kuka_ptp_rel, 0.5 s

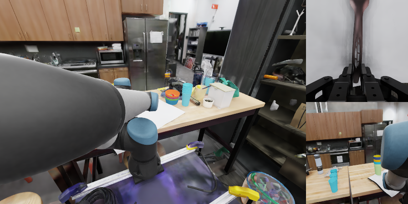R joints -215 -134 159 -111 -92 -35, 190 18 34, -7 0 -100, -1 -100 0, 10. Camera -360 127 520, 79 -38 -48, -43 -90 0

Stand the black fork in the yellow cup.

PTP_REL {A1 0.06, A2 -1.54, A3 -2.39, A4 3.93, A5 0.00, A6 0.06}
GRIP(0.3)
